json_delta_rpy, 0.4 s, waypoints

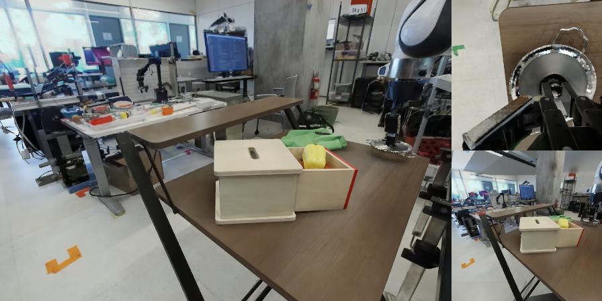R 478 -193 52, -2 0 -100, 4 100 0, 17. Camera 365 560 283, 68 -62 -39, -68 -73 -3

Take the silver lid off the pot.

{"arm": {"position": {"x": 1.1, "y": 59.0, "z": 41.2}, "rotation": {"roll": -0.2, "pitch": -0.6, "yaw": -16.5}, "grip": 0.00}}
